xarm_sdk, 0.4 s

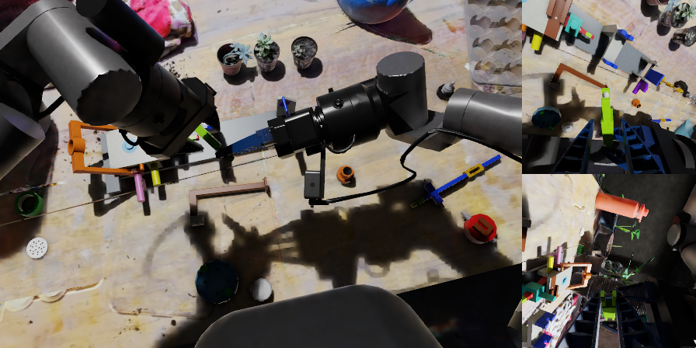R 388 -2 217, -4 98 -19, -28 17 94, 17. L 416 20 225, 6 -32 -95, 52 -80 30, 34. Camera 144 -7 841, 30 -6 -95, -21 -98 0
right.set_servo_cartesian([388.2, -2.4, 217.1, 101.5, 15.6, -174.3])
right.set_gripper_position(139)
left.set_servo_cartesian([416.3, 19.8, 224.5, 162.3, 6.8, 30.7])
left.set_gripper_position(283)

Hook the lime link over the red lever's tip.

right.set_servo_cartesian([388.6, -3.7, 216.3, 101.8, 15.5, -174.3])
right.set_gripper_position(0)
left.set_servo_cartesian([418.3, 20.0, 226.0, 162.2, 6.7, 30.9])
left.set_gripper_position(247)
